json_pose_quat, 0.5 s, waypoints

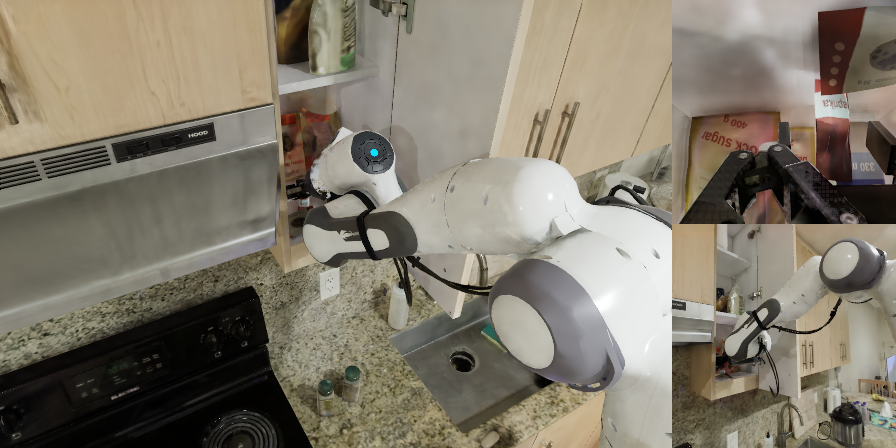R 770 130 700, 76 8 -65, -10 99 1, 60. Camera -60 385 1276, 74 -29 -61, -37 -93 0
{"arm": {"position": [0.770, 0.130, 0.700], "rotation": [0.420, -0.047, 0.906, 0.025], "gripper": 0.060}}

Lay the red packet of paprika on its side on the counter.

{"arm": {"position": [0.781, 0.133, 0.696], "rotation": [0.419, -0.053, 0.906, 0.024], "gripper": 0.020}}
